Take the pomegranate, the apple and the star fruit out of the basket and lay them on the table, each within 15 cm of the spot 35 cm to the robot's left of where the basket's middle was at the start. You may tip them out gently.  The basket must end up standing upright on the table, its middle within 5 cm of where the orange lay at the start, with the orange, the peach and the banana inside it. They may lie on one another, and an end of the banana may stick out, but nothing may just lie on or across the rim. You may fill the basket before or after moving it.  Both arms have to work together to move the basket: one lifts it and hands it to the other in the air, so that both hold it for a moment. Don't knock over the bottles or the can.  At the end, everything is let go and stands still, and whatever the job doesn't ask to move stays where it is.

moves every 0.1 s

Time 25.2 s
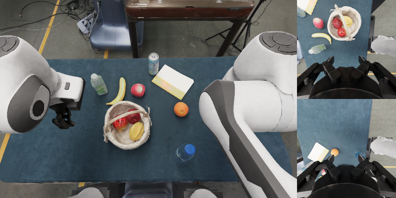C566 R559641301501600498501498400085e559555184 L434641301499600499500499400085e434556183

R490500501500499500465 L499500501499500496465
R480501501500497500465 L499500502499499491465
R466501502500495500468 L498500503499499488466
R453502503500494501482 L499500503498499486481
R451502503500494501500 L500501503498499486495
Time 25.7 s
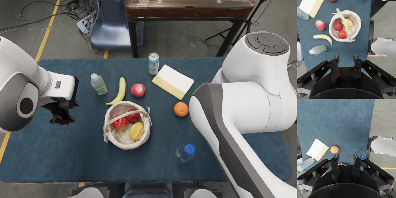C566 R553641301502600498506498400050e560555184 L433641301507600500501500400050e433556183

R449503504500495501500 L502501504497500487500
R449504505500495501500 L503502504496500487500
R447505506499494501500 L504502504496500487500
R460505506498496501500 L505502503496500490500
R459506506498496501500 L505502503496501490500
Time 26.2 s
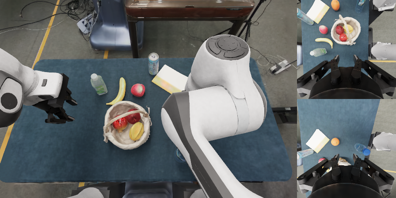C566 R535641301502600501515500401050e561555186 L431641302521598500503499400050e431555184

R456506507498496501500 L505501503496501490500
R450507507498495501500 L505501503495501488500
R459506506498497501500 L504501503496501490500
R457507506498497501500 L504501504496501490500
R455506506498496502500 L504501504496501489500
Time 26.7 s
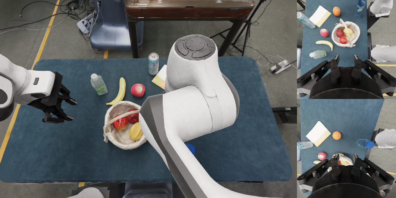C566 R522641302502600501522501402050e560553191 L431641302531595499503498400050e429554187

R449506506498495502500 L505501504496501488500
R459506505498497501500 L504501504496501490500
R456507505498496501500 L504501504496501490500
R454508505498496501500 L504500504496501489500
R448508505498495502500 L504500504496501488500
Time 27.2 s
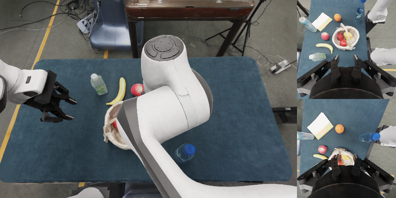C566 R508642303502600502529501404050e558551197 L431640303541591498503496400050e427553190

R458507504497497502500 L503500504496501490500
R456509504497497501500 L503501504496501489500
R454510505497497501500 L504501505496500488500
R455510504498497501500 L504500505496501488500
R451512504498497501500 L502501505496501487500
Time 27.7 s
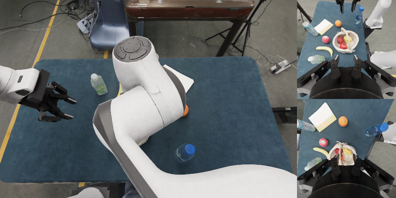C566 R494643304501600502535501406050e555549204 L431640303552586497504494400050e425552193

R453513504498497501500 L502500505496501487500
R456513504498497501500 L502500506497501488500
R467511504498498501500 L502501505497501491500
R472510504 L503500505497501491500
R476509504498499500500 L504500505497501492500
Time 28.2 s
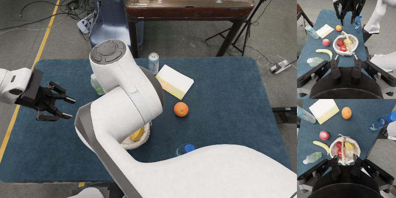C566 R482645304500600501538501408050e552548211 L430640304560580497504493400050e424551197

R478508504 L503500505497501492500
R479508503 L503500504498501492500
R481508503499499499500 L503500504498501493500
R485508503 L503500504498501494500
R486508504 L503500503498501495500
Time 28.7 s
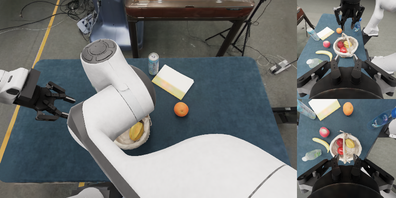C566 R477647304499600500540500408050e551548215 L430640305565576497504492400050e423551199

R486507504 L504500503498502496500
R486507504500499499500 L504500503498502497500
R487507504 L504500503498502497500
R490507504 L503501504498501498500
R493507503 L501501503
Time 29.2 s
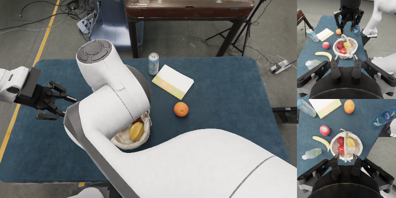C566 R474647304498600499541500409050e550548217 L431640305567574495503491400050e423550201

R494506503
R495506503
R495505502
R496504502 L500499498
R497502501 L500499498
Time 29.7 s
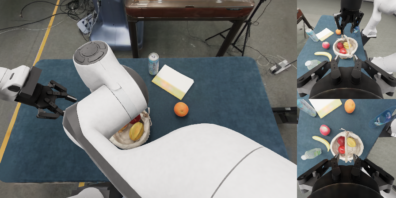C566 R473649305500600499541500409050e549548219 L430641306567574494502490401050e423550203

L500499498
L501499498
R501498500 L501499498
R502498499 L501499498
R502499499 L501499498
R502499499 L501499498
R502499499 L501499498
R502499499 L501499498
R502499499 L501499498
R502499499 L501499498
R502499499 L501499498
R502499499
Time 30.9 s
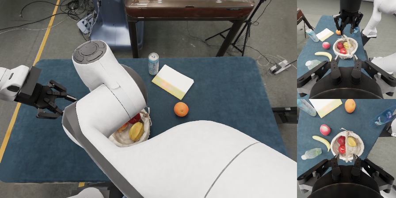C566 R472649305500600499541500409050e549548220 L430640306567574494502490401050e423550203

R502499499
R502499499
R502499499
R502499499
R502499499
R502499499
R501509502
R499520505
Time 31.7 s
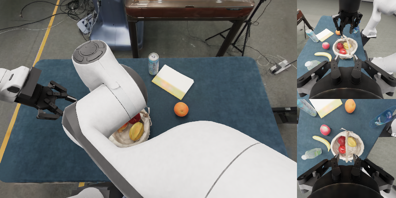C566 R472649305500600500541500409050e549548221 L431640305567574494502490401050e422550202

R498530505
R497539505
R495539504
R493535504
R492525504499500501460
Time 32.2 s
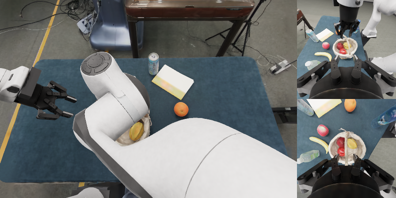C566 R474658305501600500541500409049e548549223 L431640305567574494502490401050e423550202

R492516504500500501460
R492510504500500501460
R493508504500500501467
R493508504500500501481
R494508504500500501488
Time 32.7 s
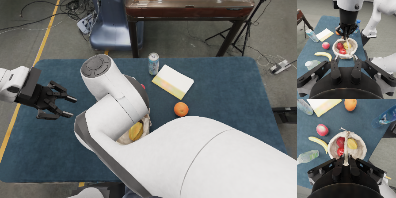C566 R473659305501600500541500409012e547549224 L431640305567574494502490401050e423550202

R494507504499500501488
R494507504499500501488
R495507504
R495507504
R495507504
R495507504
R498497501499505501490
R501488498499509501490
R501476499499516501490
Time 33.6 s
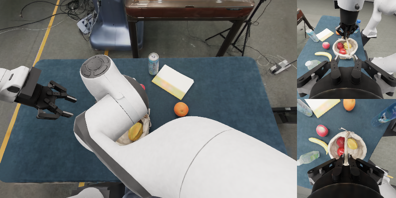C566 R473659305501600501536500407012e547549224 L431640305567574494503490401050e423550202

R501464500499520501490
R502458503499524501490
R503457506500525502490
R504463509500526502490
R504471511499526502490
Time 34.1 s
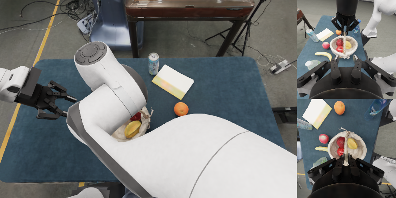C566 R473651309501600502507502400012e548549223 L431640305567574494503490401050e423550202

R504476511498526502490
R503479513498526501490
R501481514498526501490
R500482515498525501490
R499484517498525501490
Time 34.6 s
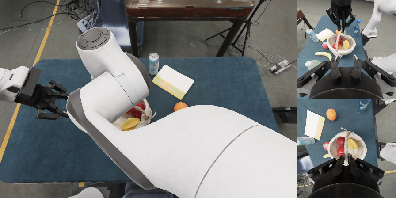C566 R475646314500600502473502404012e548549224 L431640305567574494503490401050e423550202

R499485518497525501490
R499485520497525501490
R499485520498525500490
R499485521498525500490
R499484520498525500490
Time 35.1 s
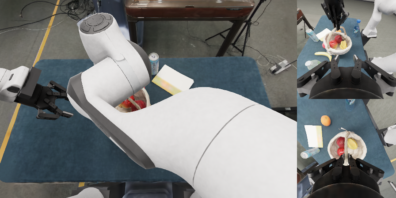C566 R475643321500600502442501418012e547549228 L431640305567574494503490401050e423550202

R499484520498525500490 L510502501
R499484520498525500490 L520505501
R500484520498524500490 L534507502
R500485519498522500490 L544509501
R500487514498515500490 L539505501501499497500
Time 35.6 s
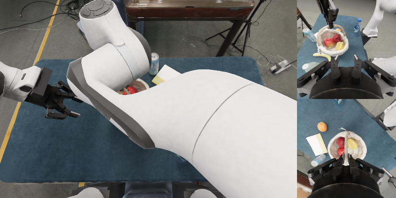C566 R475641327500600501421501438012e547550233 L436643306565576493502489401050e424550203

R500488511498512500490 L538504500501499496500
R500488508498509500490 L534502500502499496500
R500488507498508499490 L531501500502498496500
R501489506499506499490 L530501500502498496500
R501489505499504499490 L527501499502498496500
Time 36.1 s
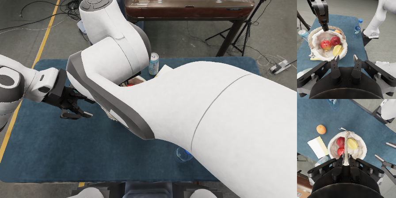C566 R475639330500600501413500450012e546550235 L447646307564576492501489401050e424550203

R501490504 L524500498502498496500
R501491503498502500490 L521499498502498496500
R501491503 L518498498502498496500
R501491502 L517497499502498496500
R501491502 L518497499502498496500
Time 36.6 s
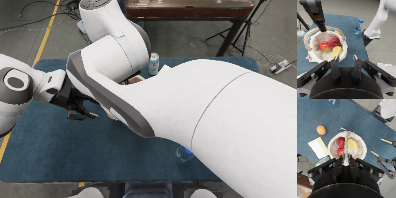C566 R476639330500600501412500452012e546551236 L451648307565576492501489401050e424550204

R500492502 L518498499502498496500
R499494501 L517498499501498496500
R499497500 L515497498501498496500
L512496498501498496500
L511495499501498496500
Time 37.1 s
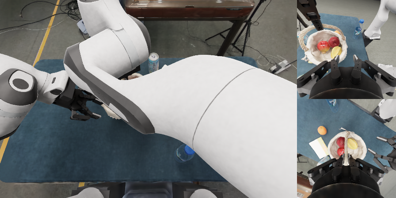C566 R476637331500600500412500452012e546551236 L453649307565576492501489401050e424550204

L510495499502498496500
L510494499502498496500
L508495499502499497500
L505496498
L502497499
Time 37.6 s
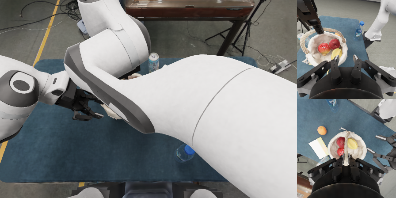C566 R476637331500600500412500452012e546551236 L455648307567574494502490401050e424550202

hold
hold
hold
hold
hold
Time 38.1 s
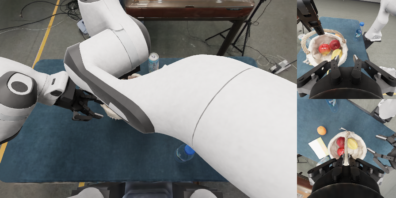C566 R475637331500600499412500452012e546551236 L455648307567574495503491400050e423550202

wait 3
L504509502499501501500
L509516504498502501500
L515525504498503502500
L519532504498503502500
L520534503498503502500
L519533502498503501500
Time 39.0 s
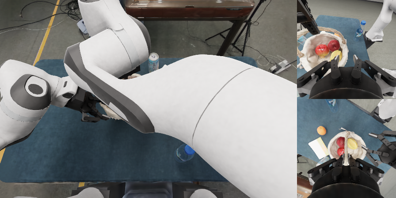C566 R475637331500600499412499452012e546551237 L461654307567574494502490401050e423550205

L515528501499503501500
L511524501500503501500
L509520502500503501500
L508516502
L507515502
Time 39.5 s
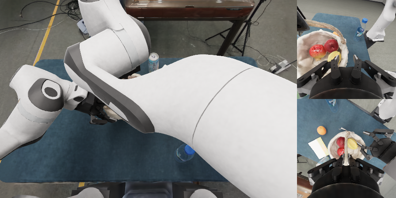C566 R475637331500600499412499452012e546551237 L466660306566574492502488401050e424549210

L506515502
L505514502
L505514502
L505514503
L504513503
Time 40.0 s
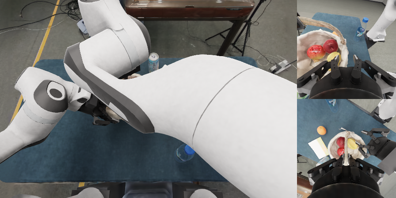C566 R475637331500600499412499452012e546551236 L468662306566574493502488401050e425549211

L503511503
L501510503501503500460
L501509503501503500460
L500508503501503500460
L500509503501502501466
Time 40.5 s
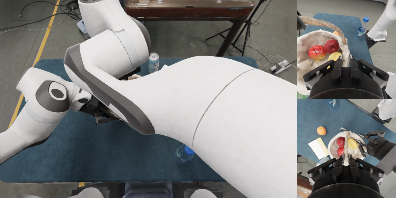C566 R476637330500600499412499452012e546551236 L468663306567574493502489401022e425548212

R500499502 L501508501500503501478
R499498503 L500507501500502501478
R498497503 L499506501500502501478
R497496503 L498505501
R497496502 L498504500
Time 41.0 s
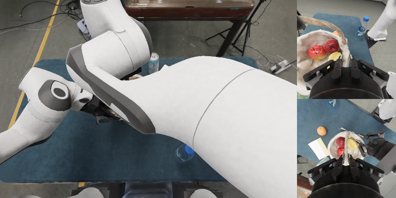C566 R476638330500600499412499452012e546551236 L469663307567574493500490401022e426548214

R497496501 L498504498
R497496501 L499504498
R497496501 L499504498
R497496501 L499504497
R498497501 L499504497
R498498501 L499504497
R499498500 L499504496
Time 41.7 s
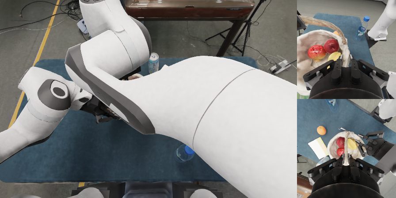C566 R476637331499600500412499452012e546551236 L468663308567574493501490400022e426548214

L500505496
L500505495
L500505495
L500505495
L500505495
R501500501500500499533 L500505495
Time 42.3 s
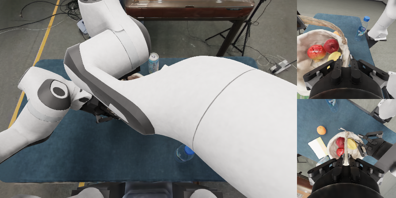C566 R475637331499600500412499452012e546551236 L468663308567574493501491400022e426548214

R501500501500500499533 L500505495
R501501501500500499533 L500505495
R504506499499501499522 L499502498
R507513498499501498510 L497496501
R507515498 L497491503
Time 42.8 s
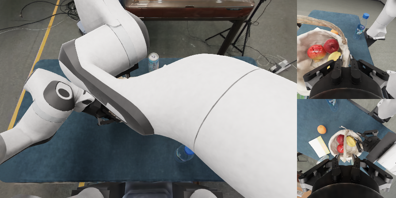C566 R474634331499600500413500451045e546551236 L469667306565575490499488401022e427548216

R506514499 L497490504
R504510500 L498490503
R502506502 L499491501
R500502504 L500492499
R499500503 L501494497
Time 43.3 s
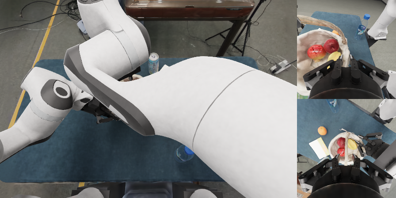C566 R476637330501600500413500451045e546551236 L468665308566575492500490401022e427548216

R498500502 L501496496
R498489501 L500499495
R499479501 L500501495
R499464502500499500500 L491500494498501495490
R501452501499498500500 L482497494498502490490
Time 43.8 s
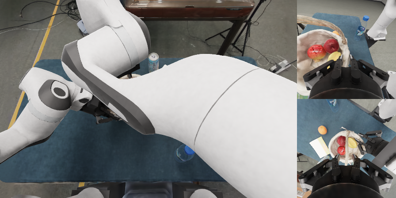C566 R475633332500600501412500452045e546551236 L468664306568573492499489401022e426548214

R502454500 L479497496500502490490
R505467507499490500540 L468495498501503485490
R507483513499483500540 L462494500502504481490
R507493512499483500538 L468496502501504484490
R508505516498480499526 L463498506501504483490
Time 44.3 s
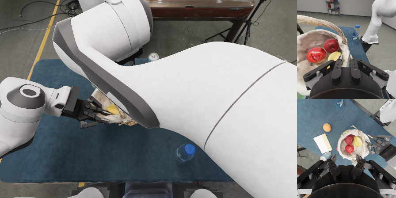C566 R477624335500600502418501443076e547551236 L457659302581557491495492400022e423549216

R506512521498478500515 L460500508500505482490
R502512519497481500500 L467504509500505485490
R501515524498479501500 L461506510500505484490
R502517527498477501500 L458506510500506482490
R500513523499480501500 L466506511500505484490
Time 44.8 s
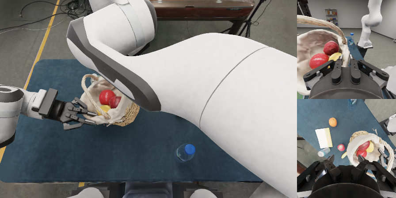C566 R480630341501600501433501425085e546552241 L444655299592537487488495401022e422549229

R501513523498480501500 L461506512500504483490
R501514524499479501500 L458506513500504482490
R501511522499480501500 L464506513500504484490
R501513522499481501500 L459506515497505489490
R501514521499481501500 L456506516494506493490
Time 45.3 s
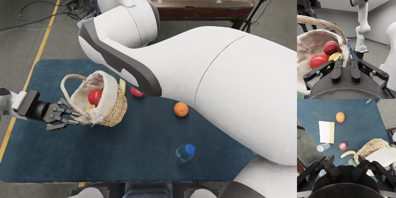C566 R482636348501600501451501413085e546554248 L431652299596520482483497402022e421554248

R501516522499480501500 L452503515492509496490
R500512517499485501500 L462505512494508498490
R500518517499484501500 L461505511493510502490
R500524518499482501500 L459505510491512505490
R500528518499481501500 L459503510489513506490
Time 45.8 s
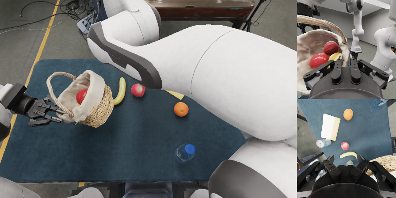C566 R483644353501600501468501405085e546557253 L416649299594519472474488404022e418560259

R500537516499482501500 L456502512487513507490
R500543513499483500500 L455502514486512508490
R500547509499484500500 L454503514485513508490
R499535505499488500500 L466507514488510506490
R499535502499489501500 L466507514488510506490
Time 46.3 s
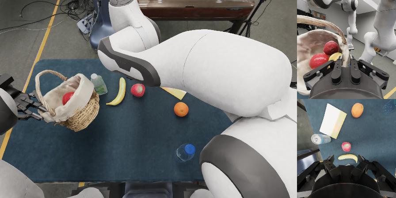C566 R484659357501600500483500401085e545561260 L401645300588524459465473410022e415566266

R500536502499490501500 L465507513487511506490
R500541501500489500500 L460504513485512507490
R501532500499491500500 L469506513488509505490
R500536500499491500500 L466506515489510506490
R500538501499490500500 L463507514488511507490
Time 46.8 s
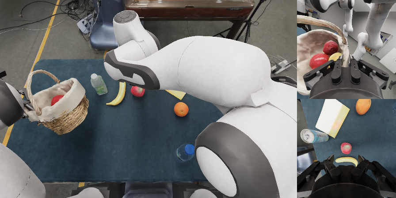C566 R484672357500600500491500400085e545564265 L389642301581527447460459418022e411572272

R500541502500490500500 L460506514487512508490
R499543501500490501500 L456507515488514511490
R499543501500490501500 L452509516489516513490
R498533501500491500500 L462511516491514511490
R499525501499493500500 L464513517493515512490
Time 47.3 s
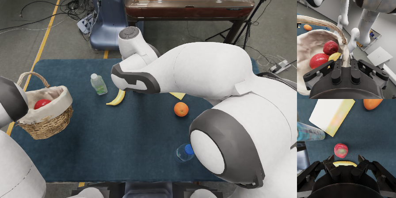C566 R484687357500600500500500400085e544568270 L373639301567533433457443430022e407579277

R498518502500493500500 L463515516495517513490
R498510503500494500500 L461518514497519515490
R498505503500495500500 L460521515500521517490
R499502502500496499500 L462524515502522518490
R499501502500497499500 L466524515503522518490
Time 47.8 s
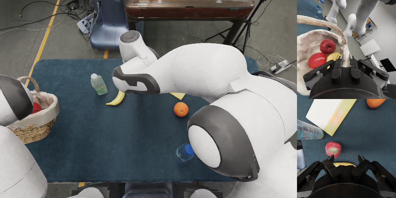C566 R484691357500600500502500400085e544570272 L359640302546543422460432438022e408581279

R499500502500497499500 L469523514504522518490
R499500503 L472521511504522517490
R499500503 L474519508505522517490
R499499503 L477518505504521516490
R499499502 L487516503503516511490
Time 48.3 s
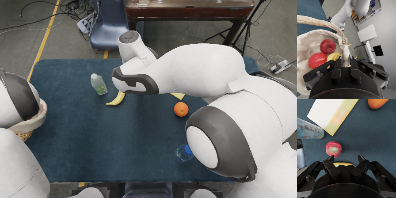C566 R484691357500600500505500400085e543570272 L344644305510556418464425445022e414577278

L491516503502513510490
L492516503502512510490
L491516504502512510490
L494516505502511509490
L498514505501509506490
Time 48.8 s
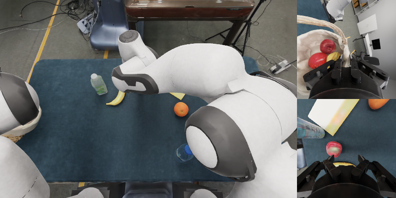C566 R484691358501600500505500400085e543570272 L338645305494558419467422446022e418572275

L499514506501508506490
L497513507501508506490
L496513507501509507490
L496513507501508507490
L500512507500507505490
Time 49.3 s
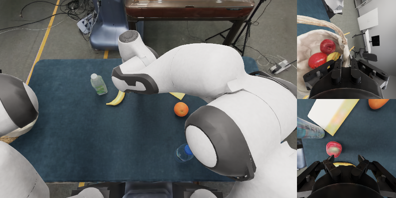C566 R484691358501600500505500400085e543570272 L335646305485559421469421447022e420570273

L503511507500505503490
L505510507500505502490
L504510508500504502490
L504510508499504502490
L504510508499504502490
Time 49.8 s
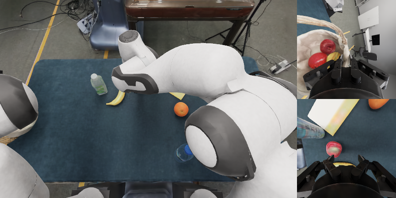C566 R484691358501600500505500400085e543570272 L335647305483559421469421447022e420569272

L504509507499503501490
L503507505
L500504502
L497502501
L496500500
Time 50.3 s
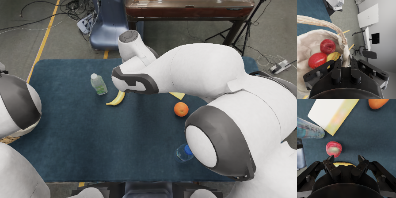C566 R484691358501600500505500400085e543570272 L337649306481559422468421448022e422569272

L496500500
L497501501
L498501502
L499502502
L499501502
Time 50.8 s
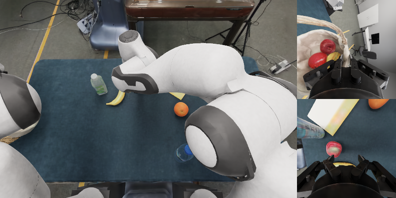C566 R484691358501600500505500400085e543570272 L336649306481559421469420448022e422569273

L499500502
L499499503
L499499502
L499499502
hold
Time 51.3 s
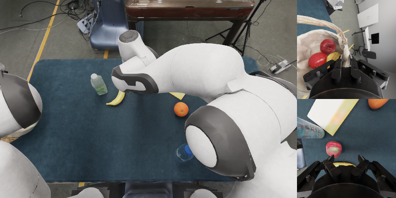C566 R484691358500600500505500400085e543570272 L336649306480559421469420448022e422570273

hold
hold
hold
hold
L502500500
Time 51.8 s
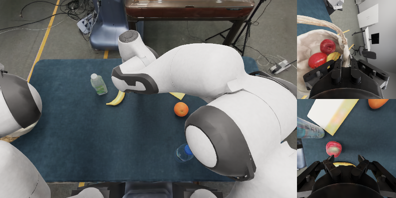C566 R484691357500600500505500400085e543570272 L336649306481559421469420448022e421570273

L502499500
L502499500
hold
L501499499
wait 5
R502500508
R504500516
